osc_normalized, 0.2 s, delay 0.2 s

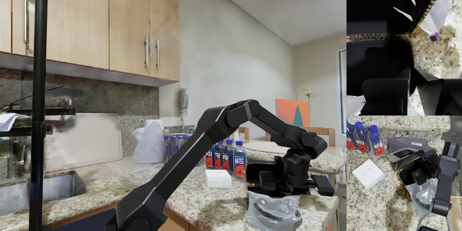R 549 -88 23, 45 26 -86, 52 -86 1, 4. Camera -113 -290 294, 63 78 2, 78 -63 -2

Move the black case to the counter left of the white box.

[-0.015, 0.001, 0.061, 0.000, 0.000, 0.000, 1.00]
